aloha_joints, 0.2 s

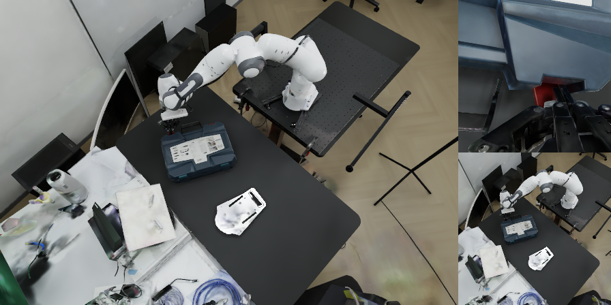R joints -33 60 -6 -78 45 136 40, 627 -404 80, 35 25 -90, 89 -38 24, 0. Camera 1028 431 1520, -33 -31 -89, -68 73 0
[-0.582, 1.041, -0.113, -1.354, 0.792, 2.376, 0.694, 0.00]

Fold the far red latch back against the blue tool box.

[-0.583, 1.044, -0.123, -1.371, 0.784, 2.400, 0.691, 0.00]
